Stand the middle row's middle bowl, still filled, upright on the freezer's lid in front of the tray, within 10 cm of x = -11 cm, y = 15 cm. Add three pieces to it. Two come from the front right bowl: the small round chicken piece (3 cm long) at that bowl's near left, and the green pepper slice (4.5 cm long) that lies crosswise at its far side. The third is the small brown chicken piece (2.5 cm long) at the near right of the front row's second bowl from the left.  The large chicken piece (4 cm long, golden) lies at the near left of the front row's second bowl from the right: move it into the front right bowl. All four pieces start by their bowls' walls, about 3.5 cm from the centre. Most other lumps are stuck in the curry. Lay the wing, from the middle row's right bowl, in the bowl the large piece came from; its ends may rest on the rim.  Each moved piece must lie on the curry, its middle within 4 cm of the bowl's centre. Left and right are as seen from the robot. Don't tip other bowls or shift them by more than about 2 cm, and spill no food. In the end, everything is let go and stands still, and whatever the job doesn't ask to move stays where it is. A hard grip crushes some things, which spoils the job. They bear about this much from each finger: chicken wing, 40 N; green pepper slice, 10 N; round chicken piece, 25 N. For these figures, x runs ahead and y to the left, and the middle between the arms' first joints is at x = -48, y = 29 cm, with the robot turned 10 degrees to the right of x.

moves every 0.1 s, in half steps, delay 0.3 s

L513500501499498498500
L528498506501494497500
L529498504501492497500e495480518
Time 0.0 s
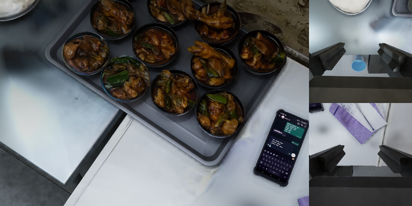C570 R588720241501600503583501445076e594686188 L392721371503600499583497444075e345690354

L531498506501492497500e487476521
L528498506501494497500
L531500506501494497500
L531500506501492497500e503484512
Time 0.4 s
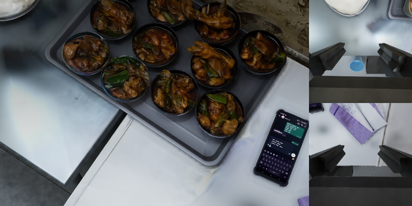C570 R588720241501600503583501445076e594686188 L396721371504600499585496447075e346688356

L531498506499492496500e498482516
L529498507499492496500
L531498506501492497500
L532498505501492497500
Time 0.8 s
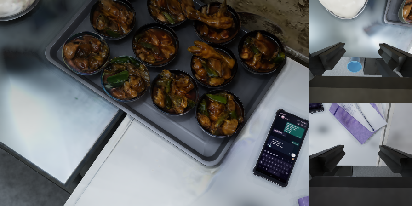C570 R588720241501600503583501445076e594686188 L402721371507600499586494450075e347686358

L531498506501492497500e508488509
L531498506501494497500e505486511
L529498507501494497500
L531498506499492496500
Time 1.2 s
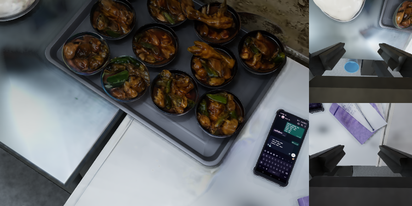C570 R588720241501600503583501445076e594686188 L408721371508600498589492454075e349685358

L531500506499492496500
L531500506501492497500
L531498506499492498500
L533498507501492497500
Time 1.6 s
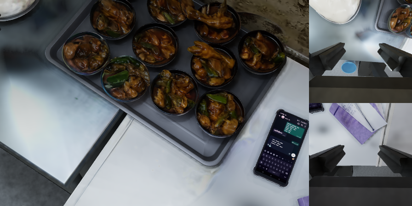C570 R588720241501600503583501445076e594686188 L414721371511599498590490458075e352684359

L531498506501492497500
L529498504501494497500
L531498506499492496500
L531498506499492496500
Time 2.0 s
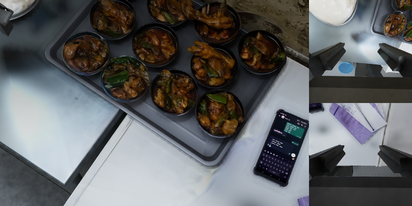C570 R588720241501600503583501445076e594686188 L420721372512599498592488462075e356683359

L531498506501492497500
L531498506501492497500
L533498507501492497500
L533500507501492497500
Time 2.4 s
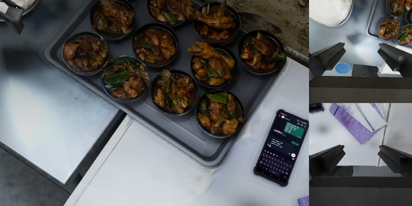C570 R588720241501600503583501445076e594686188 L425721372514599498593486466075e360683359

L528498506501494497500
L528498506501494497500
L531498506499492496500
L532498505499492496500
